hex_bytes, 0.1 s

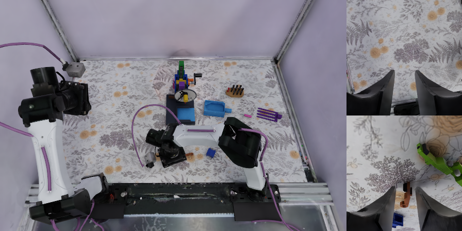R 25 939 347, 0 100 1, -35 -1 94, 31. L -309 647 429, 12 71 69, 99 -1 -16, 30. Camera 958, 0 86 51, 100 0 0

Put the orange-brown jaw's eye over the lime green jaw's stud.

800800805800800800A59800800800800800800A75
